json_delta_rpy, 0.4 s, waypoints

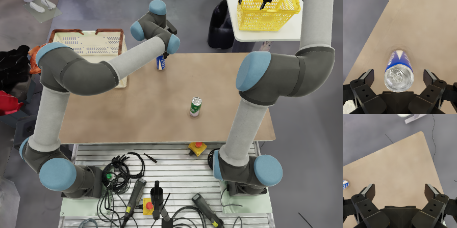R 678 -393 423, -1 1 -100, -40 -92 0, 85. L 677 17 129, 0 0 -100, -84 -54 0, 85. Camera -149 -22 1045, 43 -1 -90, -2 -100 1

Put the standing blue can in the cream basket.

{"right": {"position": {"x": 0.0, "y": 0.0, "z": -0.1}, "rotation": {"roll": 0.0, "pitch": 0.1, "yaw": 0.0}}, "left": {"position": {"x": -0.9, "y": 1.7, "z": -20.0}, "rotation": {"roll": 0.2, "pitch": 0.2, "yaw": 0.0}}}
